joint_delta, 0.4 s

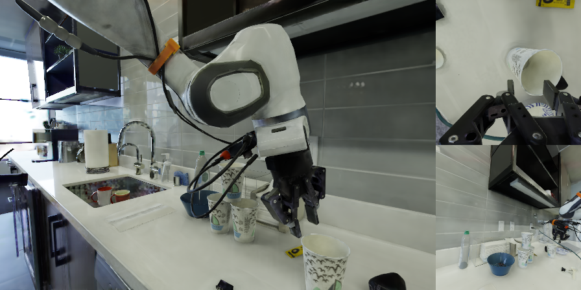R joints -39 -4 7 -133 7 148 75, 498 -297 167, 30 -11 -95, 89 -34 32, 41. Camera 104 -437 348, 74 67 -8, 67 -74 0

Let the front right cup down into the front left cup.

R500503500506498493500499
